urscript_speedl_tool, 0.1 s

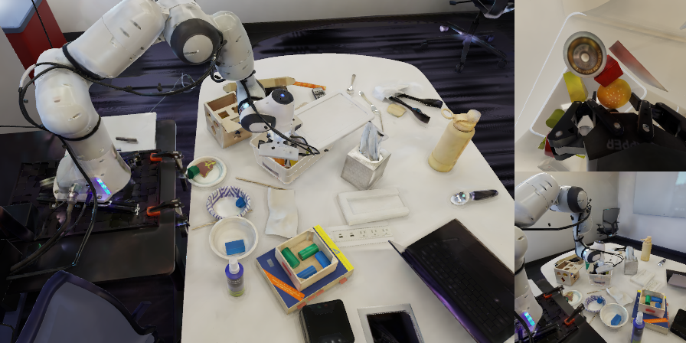R 72 1080 929, -1 100 7, -99 -2 14, 74. Camera 1087, 0 78 63, 100 0 0

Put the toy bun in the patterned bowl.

speedl(in_tool([0.001, 0.004, -0.001, 0.00, 0.00, 0.00]), a=5)
rq_move(158)
